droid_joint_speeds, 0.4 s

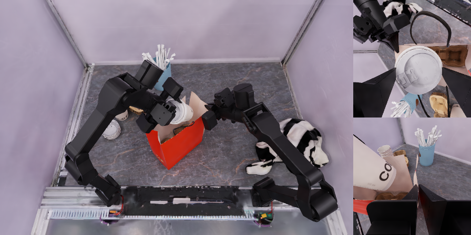R joints 27 68 61 -26 -20 -3, 297 -88 255, 54 66 -52, 70 -70 -15, 1. L joints -42 90 116 -83 14 95, 228 44 340, 23 -53 -82, -55 62 -55, 76. Camera -150 0 971, 49 4 -87, 1 -100 -4

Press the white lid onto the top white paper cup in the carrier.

[0.00, 0.00, 0.00, 0.00, 0.00, 0.00, 1.00, 0.04, 0.15, 0.04, -0.06, 0.09, 0.06, 0.14]
